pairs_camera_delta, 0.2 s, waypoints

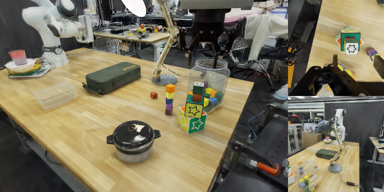R 167 -92 485, 3 87 49, -94 -15 32, 63. Camera 405, -3 -87 -49

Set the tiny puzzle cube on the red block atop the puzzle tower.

done
